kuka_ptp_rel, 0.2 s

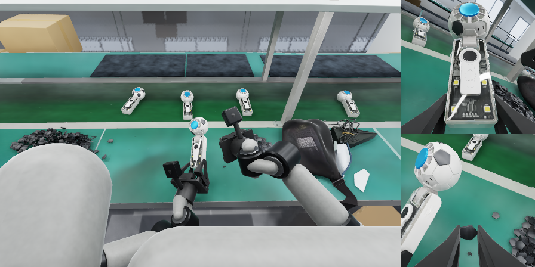R joints 8 30 -31 -139 22 53 19, 484 -18 153, 76 35 -54, 45 -89 6, 17. L joints 3 45 -57 -104 41 -46 19, 440 66 91, 96 -29 2, -26 -83 49, 45. Torso joints 602. Base. Camera 61 60 615, 70 0 -72, 0 -100 1

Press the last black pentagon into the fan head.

R: PTP_REL {A1 4.69, A2 -2.84, A3 -1.02, A4 -0.35, A5 -6.31, A6 -7.48, A7 0.05}
R: GRIP(4.5)
L: PTP_REL {A1 7.88, A2 -4.46, A3 7.05, A4 -3.43, A5 -3.44, A6 6.13, A7 0.00}
L: GRIP(0.0)
